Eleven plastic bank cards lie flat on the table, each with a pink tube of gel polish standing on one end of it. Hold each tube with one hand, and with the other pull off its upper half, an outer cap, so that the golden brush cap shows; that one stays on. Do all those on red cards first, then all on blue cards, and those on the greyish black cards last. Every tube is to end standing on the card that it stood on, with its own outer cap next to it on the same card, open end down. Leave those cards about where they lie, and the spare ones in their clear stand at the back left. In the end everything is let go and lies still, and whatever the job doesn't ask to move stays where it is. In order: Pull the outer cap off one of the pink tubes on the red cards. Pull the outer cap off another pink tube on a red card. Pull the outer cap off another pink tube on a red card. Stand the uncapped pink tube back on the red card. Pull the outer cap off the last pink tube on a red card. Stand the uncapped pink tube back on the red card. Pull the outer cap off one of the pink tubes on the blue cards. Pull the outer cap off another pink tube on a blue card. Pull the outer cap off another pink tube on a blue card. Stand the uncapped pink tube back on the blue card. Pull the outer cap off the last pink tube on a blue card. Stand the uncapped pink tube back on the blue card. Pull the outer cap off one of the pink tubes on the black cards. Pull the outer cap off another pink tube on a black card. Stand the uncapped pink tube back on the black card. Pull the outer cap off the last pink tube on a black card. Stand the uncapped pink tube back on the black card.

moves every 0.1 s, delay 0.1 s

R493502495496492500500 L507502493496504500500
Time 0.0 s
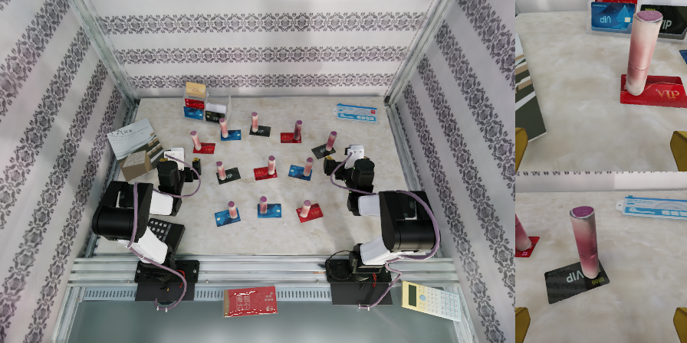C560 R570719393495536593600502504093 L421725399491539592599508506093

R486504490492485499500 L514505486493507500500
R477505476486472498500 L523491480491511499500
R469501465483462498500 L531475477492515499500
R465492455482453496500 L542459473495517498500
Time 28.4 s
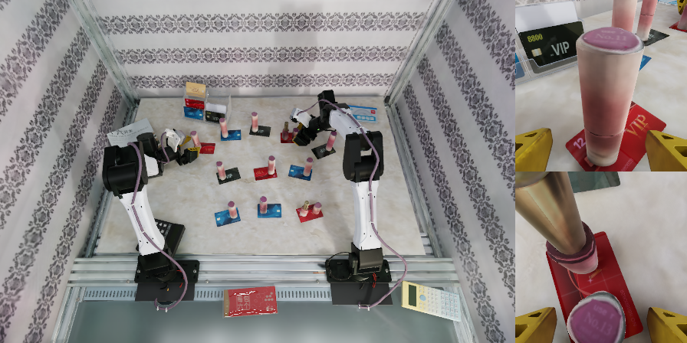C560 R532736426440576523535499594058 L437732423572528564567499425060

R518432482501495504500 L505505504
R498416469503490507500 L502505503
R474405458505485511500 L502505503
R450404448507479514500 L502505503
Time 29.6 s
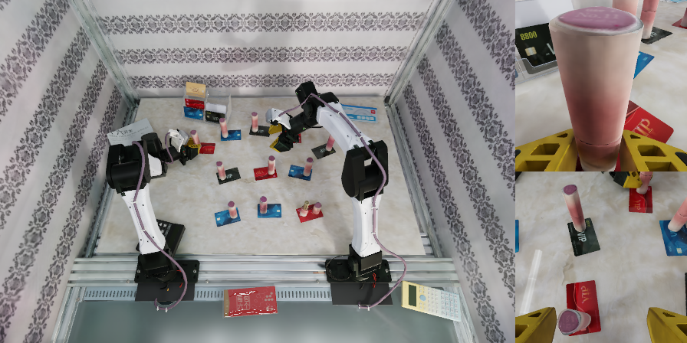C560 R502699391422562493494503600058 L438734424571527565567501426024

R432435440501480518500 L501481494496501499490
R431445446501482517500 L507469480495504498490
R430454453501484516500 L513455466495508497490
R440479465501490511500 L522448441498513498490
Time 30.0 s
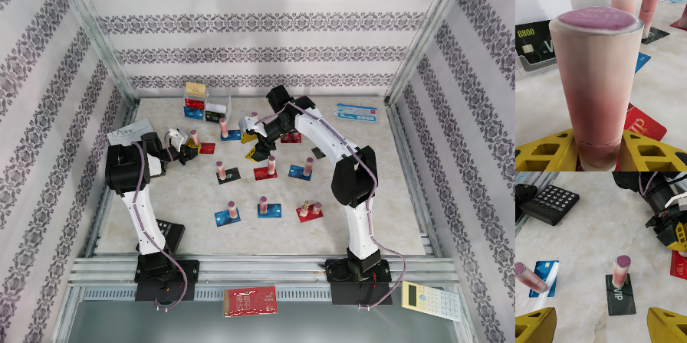C560 R481689375419554477474501596058 L439732422572529563567497426024

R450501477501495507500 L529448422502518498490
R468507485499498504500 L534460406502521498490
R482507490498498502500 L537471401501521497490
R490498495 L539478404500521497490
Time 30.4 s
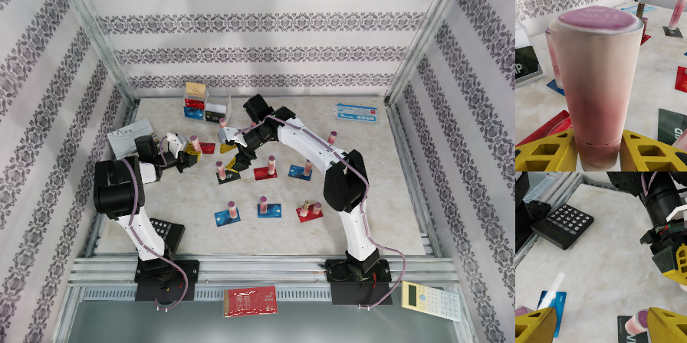C560 R468690367419551472467500594058 L446718402578529555558497419024

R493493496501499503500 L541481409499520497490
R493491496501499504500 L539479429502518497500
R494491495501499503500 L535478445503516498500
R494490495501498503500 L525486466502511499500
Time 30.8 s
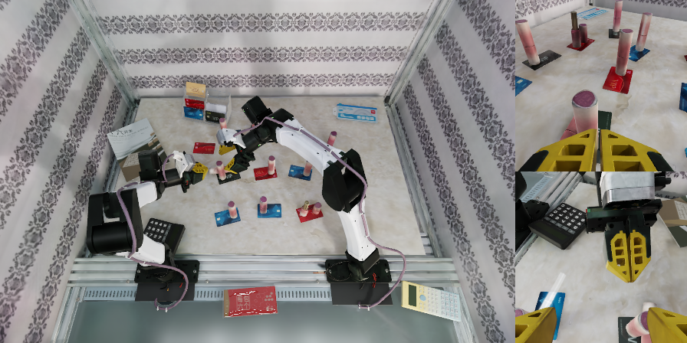C560 R467692367419551472468501595058 L458711379586528543544500410000

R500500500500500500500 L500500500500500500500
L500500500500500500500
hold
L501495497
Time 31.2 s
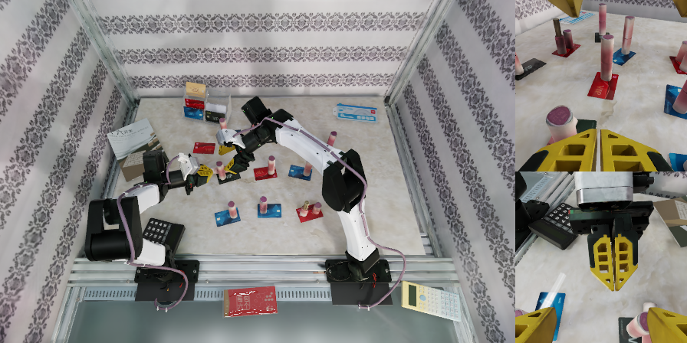C560 R467692367419551472468501595058 L462710376588527539540501408000

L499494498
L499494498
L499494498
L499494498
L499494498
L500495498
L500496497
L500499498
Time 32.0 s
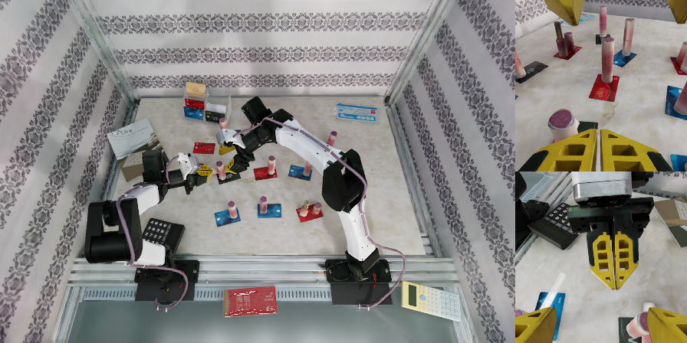C560 R467692367419551472468501595058 L462709376588527540540503408000

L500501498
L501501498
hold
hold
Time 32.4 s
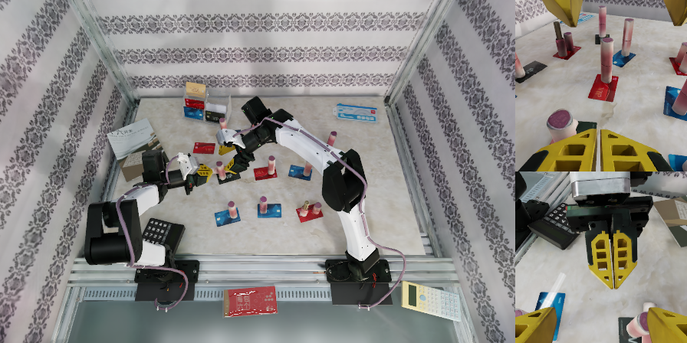C560 R467692367419551472468501595058 L462709375588527539540503408000

hold
R503491504500502506500 L501500499498500503500
R506483509501504512500 L503500498496499507500
R519472512500507521500 L505501496493499514500
R532450517503511531500 L508503494491499520500
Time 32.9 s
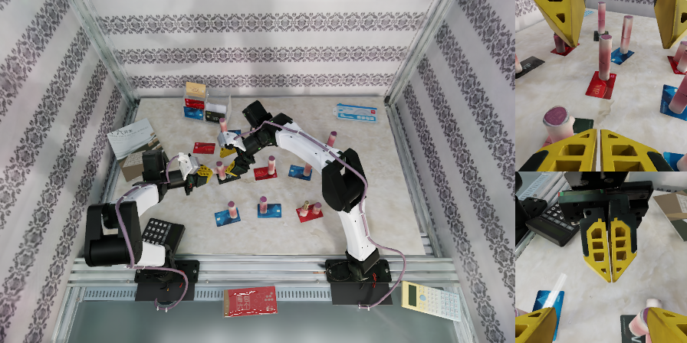C560 R468697367418549472470504595058 L463709375587531539540500408000

R548434518506514537500 L510510494485500528514
R556427518509514541500 L511519494481500535506
R559434514510513538500 L511519498480501540506
R560444510509512534500 L509521502481502543500
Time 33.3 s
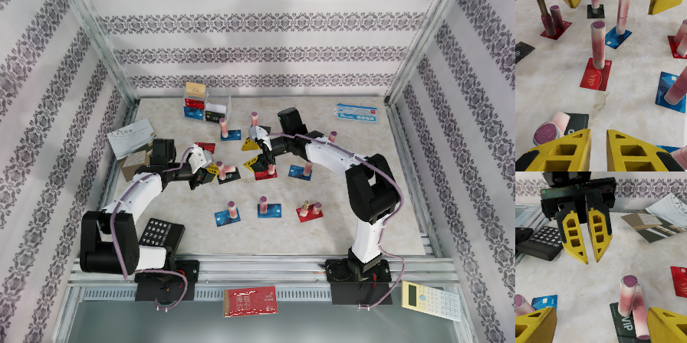C560 R485692373404526490490502599058 L469706374578553533537503407006

R556455506508511528500 L506526506481502544517
R551460504508511523500 L503527508482503545514
R535468503508508515500 L499529510484504545521
R520476502507505509500 L496530512485505546514
